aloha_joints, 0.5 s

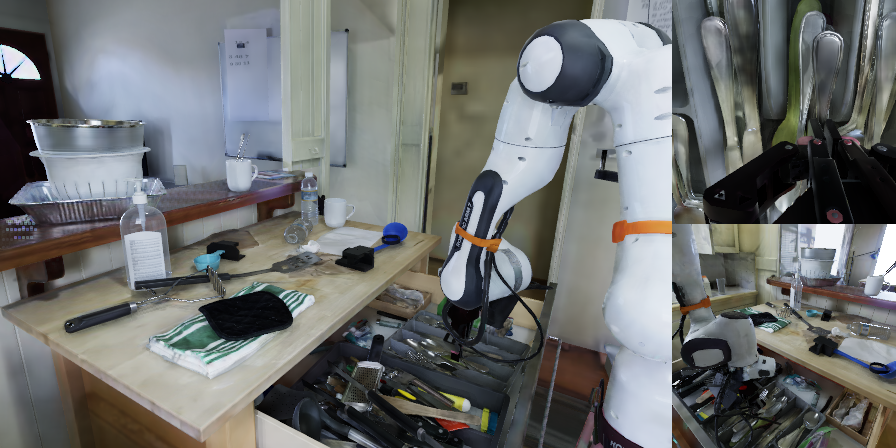R joints -15 16 -12 -156 -3 177 -28, 361 -202 -134, 5 -9 -99, -6 99 -10, 8. Camera 26 629 430, 63 -73 -28, -75 -66 1
[-0.266, 0.272, -0.218, -2.723, -0.059, 3.085, -0.484, 0.09]

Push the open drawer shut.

[-0.311, 0.289, -0.188, -2.698, -0.035, 3.095, -0.530, 0.32]
